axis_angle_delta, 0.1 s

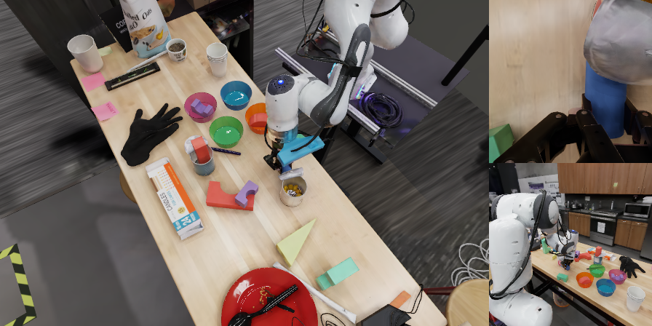R 514 134 20, 7 25 -97, 96 -27 0, 31. Camera 922 392 962, -30 -34 -89, -74 67 -1

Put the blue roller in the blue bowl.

position: -0.1 -1.6 2.3; rotation: -0.80 0.41 -0.44 0.2; gripper: 0.0
